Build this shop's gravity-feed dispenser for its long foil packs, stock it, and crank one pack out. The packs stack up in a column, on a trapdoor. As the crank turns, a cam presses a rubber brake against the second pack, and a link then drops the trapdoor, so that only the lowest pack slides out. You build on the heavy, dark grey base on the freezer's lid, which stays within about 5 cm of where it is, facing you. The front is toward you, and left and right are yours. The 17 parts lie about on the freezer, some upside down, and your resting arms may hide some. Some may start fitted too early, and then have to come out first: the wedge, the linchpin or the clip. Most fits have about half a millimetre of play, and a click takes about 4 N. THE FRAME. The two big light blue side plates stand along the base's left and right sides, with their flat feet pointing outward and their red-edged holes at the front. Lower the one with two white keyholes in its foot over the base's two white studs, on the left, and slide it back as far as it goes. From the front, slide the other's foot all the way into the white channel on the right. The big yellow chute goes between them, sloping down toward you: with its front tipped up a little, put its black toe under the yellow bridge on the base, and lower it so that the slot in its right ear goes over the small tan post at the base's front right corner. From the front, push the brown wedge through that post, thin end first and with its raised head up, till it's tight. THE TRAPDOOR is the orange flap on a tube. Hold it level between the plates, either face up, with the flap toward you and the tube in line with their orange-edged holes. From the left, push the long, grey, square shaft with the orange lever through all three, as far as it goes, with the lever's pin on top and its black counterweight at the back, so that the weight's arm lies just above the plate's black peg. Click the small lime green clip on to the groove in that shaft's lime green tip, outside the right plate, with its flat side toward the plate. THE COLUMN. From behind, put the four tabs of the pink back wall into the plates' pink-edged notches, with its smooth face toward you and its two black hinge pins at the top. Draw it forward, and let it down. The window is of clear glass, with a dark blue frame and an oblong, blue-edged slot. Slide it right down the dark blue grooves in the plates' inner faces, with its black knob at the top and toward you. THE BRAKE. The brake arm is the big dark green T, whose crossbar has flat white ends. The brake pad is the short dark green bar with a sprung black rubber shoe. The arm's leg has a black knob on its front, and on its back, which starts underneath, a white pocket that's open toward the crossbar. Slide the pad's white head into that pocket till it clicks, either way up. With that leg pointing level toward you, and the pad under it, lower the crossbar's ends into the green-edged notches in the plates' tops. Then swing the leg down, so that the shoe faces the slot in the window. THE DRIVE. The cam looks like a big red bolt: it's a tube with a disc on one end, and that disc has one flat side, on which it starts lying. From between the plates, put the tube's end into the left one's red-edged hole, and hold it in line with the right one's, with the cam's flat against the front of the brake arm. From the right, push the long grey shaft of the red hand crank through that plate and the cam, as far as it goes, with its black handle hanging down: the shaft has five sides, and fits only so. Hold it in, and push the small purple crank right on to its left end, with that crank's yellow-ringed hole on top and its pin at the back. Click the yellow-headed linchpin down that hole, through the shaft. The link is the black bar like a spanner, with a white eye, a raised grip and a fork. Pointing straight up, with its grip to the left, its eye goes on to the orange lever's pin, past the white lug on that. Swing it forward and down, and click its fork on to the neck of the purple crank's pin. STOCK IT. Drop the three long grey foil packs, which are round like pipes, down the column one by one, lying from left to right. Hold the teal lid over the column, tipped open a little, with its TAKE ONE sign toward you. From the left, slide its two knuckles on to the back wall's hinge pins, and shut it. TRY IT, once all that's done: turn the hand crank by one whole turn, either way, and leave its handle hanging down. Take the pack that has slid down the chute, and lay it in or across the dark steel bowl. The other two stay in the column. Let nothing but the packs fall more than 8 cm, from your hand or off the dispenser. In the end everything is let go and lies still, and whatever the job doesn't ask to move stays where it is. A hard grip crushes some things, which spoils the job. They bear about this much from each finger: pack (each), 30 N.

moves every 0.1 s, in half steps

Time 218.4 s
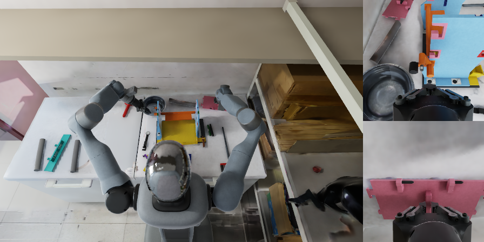C556 R570788484508587548401500516012e581686368 L444765443555583502503500400000e395663360

R501476504e494478497
R501488504
R498496502
R499494504
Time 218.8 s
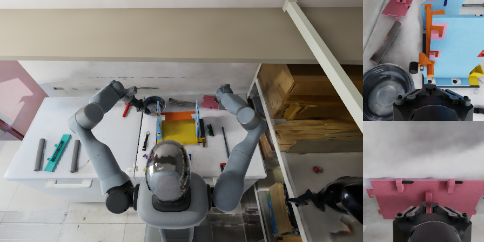C556 R570787484508587548401500516012e581683368 L444765443555583502503500400000e395663360

R499494504
R499494504
R499494504
R500496502
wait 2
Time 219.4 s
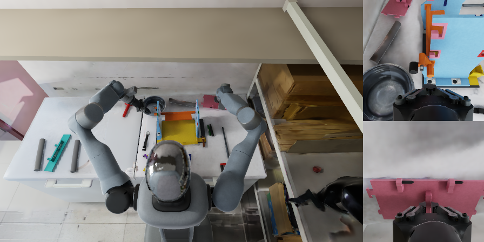C556 R570786485508587548401500516012e582683367 L444765443555583502503500400000e395663359

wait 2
R498486482499504508490 L488484486500504500500
R497472461496508514490 L475470473502508500500
R496452437495512524490 L475440459506514499528
R488440420494514530490 L483422445506518497528
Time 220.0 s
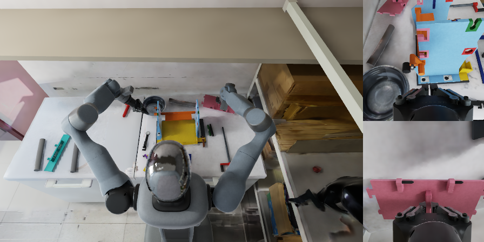C556 R570779475500589546403488523012e590678360 L440756436555583499495502400014e392658354

R487436412494514530490 L503408446509520495522
R483436411494512530490 L515410445511522495507
R483438409494512531490 L529412445511522495500e475468446
R485438411494510531490 L535414448511522495500e476472449
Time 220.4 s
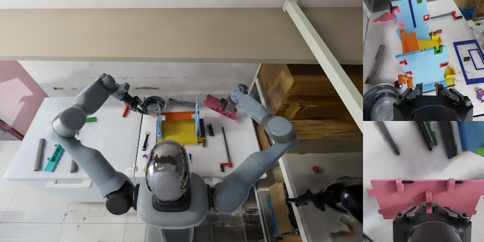C556 R568766457485589543411469534012e605672343 L443738425557582496480510402028e387650343

R483438411494508530490 L545418447513522496500
R481436411495508528490 L551422446513522496500
R482446423495506524490e552526422 L553444448510522497500
R482456433495504522490e543534435 L552464454508520499500
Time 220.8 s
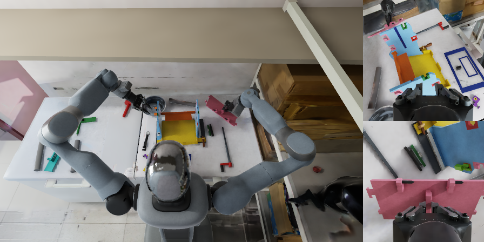C556 R566755442473587541420456541012e616673327 L452725417558581495467517407028e386645335

R479460439495502522490 L552474456506518499500
R477460441496500520490 L558484459508518499500
R475458442496500518490 L559496461508518501500
R473460440496500518490 L562504457506518501500
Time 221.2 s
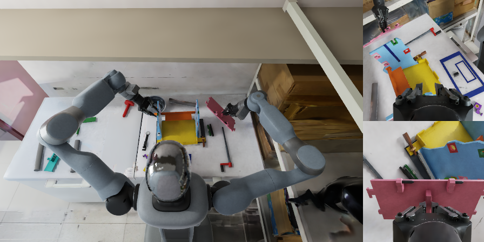C556 R562746428460584538429446545012e622679315 L465722408557582491455522414028e388641333

R471460442496498518490 L562506459506518503500
R469462442494498517490 L560510459506518503500
R467462443494498517490e517540464 L562508459506518503500
R480476467499498510490e511532479 L536506474504510502500
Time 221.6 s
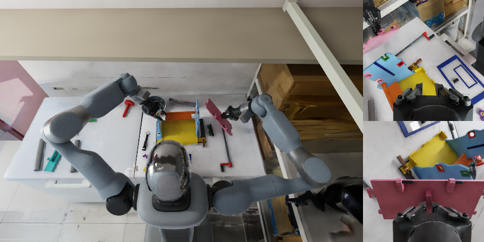C556 R556739417450580534435440547012e625685307 L476724401554583488445524420028e393638334

R480480465497498510490 L536504474504510502500e508496503
R472474450492496513490 L548506470506514503500e513494506
R467462445494496515490 L562508459508518503500
R480476467497498510490 L536508474504510502500
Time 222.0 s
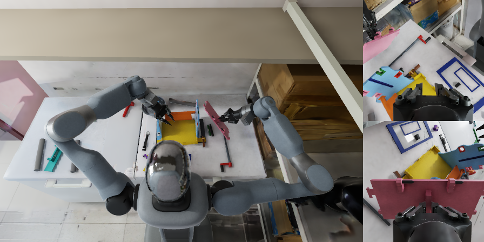C556 R552734408443577530440437548012e627689302 L485725395551585487437526427028e396637334

R478478467495496509490 L534498474504510502500
R470470452490496515490 L548490470507514505500
R467462445492496517490 L562488459511518507500
R480478467497496510490 L535494476508512503500
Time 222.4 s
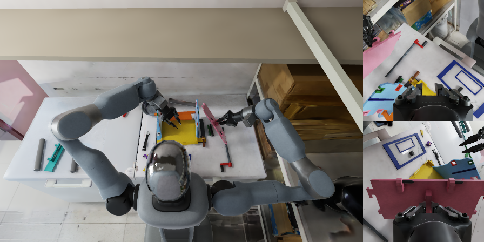C556 R546729399436573524444434551012e627692299 L495724390547587487430528434028e403633334

R476480469493494509490 L533490478505512505500e514494502
R466472453486494512490 L548482474509514507500
R462466449486494514490e502516496 L563476468511518505500
R449476453482490516490e498500514 L535484482508510503500
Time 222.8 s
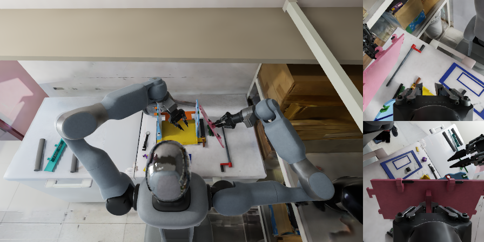C556 R539723390428568514448434555012e627692299 L504721384542590487423528443028e408631334

R441492460474488515490 L508494497
R459500477481492508490 Le489508507
R462516501479494503490 Le489508507
R448528512471492502490
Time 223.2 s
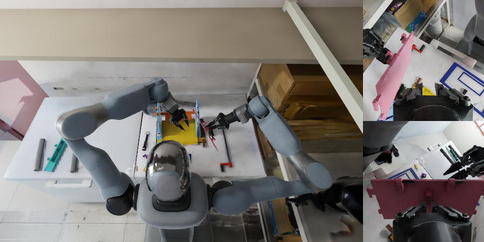C556 R529724387424565498448441562012e625686307 L504721385542590488423528444028e407631334

R456528513478492499490
R461526519484494496490
R452528526484494496490e468474579
R450532526485494494490e463480582
